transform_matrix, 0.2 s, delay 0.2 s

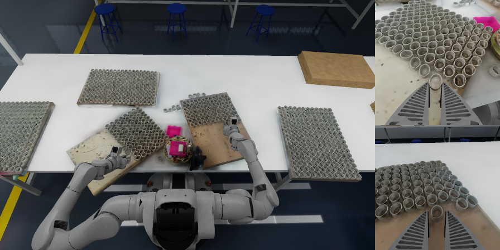R 658 -346 72, 78 -5 -62, -7 -100 0, 34. L 399 327 68, 56 -14 -82, -24 -97 0, 25. Camera -168 -18 1261, 57 -3 -82, -1 -100 2
right matrix: 0.616 -0.066 0.785 0.658 -0.039 -0.998 -0.054 -0.346 0.787 0.003 -0.617 0.072; gripper: 0.034
left matrix: 0.791 -0.244 0.561 0.399 -0.197 -0.970 -0.144 0.327 0.579 0.003 -0.815 0.068; gripper: 0.025

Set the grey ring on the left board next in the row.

right matrix: 0.615 -0.066 0.786 0.667 -0.041 -0.998 -0.052 -0.347 0.788 0.000 -0.616 0.063
left matrix: 0.788 -0.245 0.565 0.412 -0.199 -0.969 -0.144 0.326 0.583 0.001 -0.812 0.057; gripper: 0.022
